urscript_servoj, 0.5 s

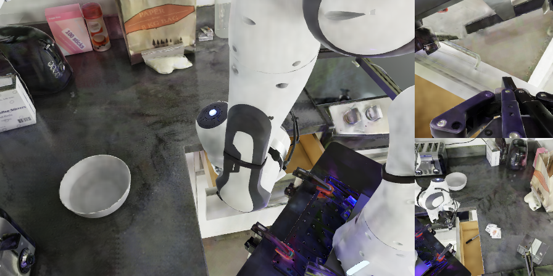R joints 41 25 -28 -159 5 169 28, 304 9 -26, -17 -21 -96, 32 91 -26, 0. Camera 115 420 715, 40 -52 -75, -80 -61 0
servoj([0.7208, 0.4319, -0.4806, -2.7804, 0.0922, 2.9562, 0.4959])
rq_move(255)

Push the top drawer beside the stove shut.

servoj([0.8344, 0.5737, -0.5165, -2.6787, 0.0762, 2.8760, 0.5930])
rq_move(254)
